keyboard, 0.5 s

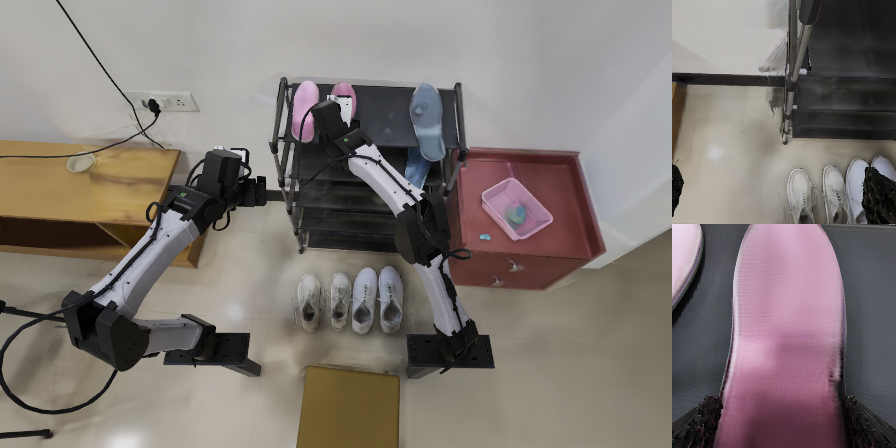R -5 753 704, 5 55 83, 100 0 -6, 60. L -241 730 498, 6 71 70, 100 -1 -8, 90. Camera 1118, -2 88 47, 100 2 0

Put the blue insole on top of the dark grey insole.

R> z30
